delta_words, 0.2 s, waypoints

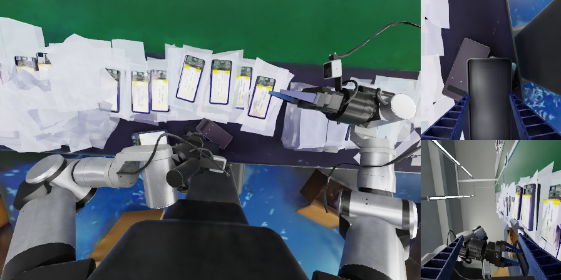R 175 505 11, -96 0 27, 0 100 0, 89. L -33 620 -181, 32 94 -10, -23 -3 -97, 63. Camera 716, -1 97 -23, 100 1 0

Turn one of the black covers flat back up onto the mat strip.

R right 0 tipaway 0 open 1 L right 1 up 4 away 3 tipaway 0 close 11
